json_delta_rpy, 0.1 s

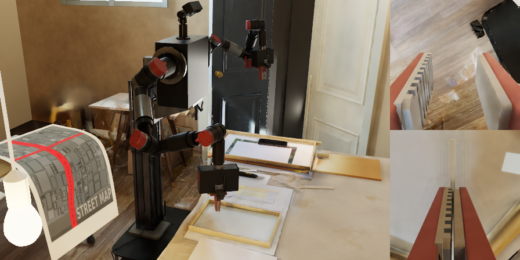R 415 -610 67, 0 0 -100, -87 -49 0, 1. L 349 459 307, 7 -5 -100, -49 -87 0, 25. Base. Head 0 58. Camera 799 -1901 853, -32 88 -34, 94 34 0

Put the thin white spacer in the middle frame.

{"right": {"position": {"x": 0.0, "y": 0.2, "z": -0.5}, "grip": 0.00}, "left": {"grip": 0.34}}
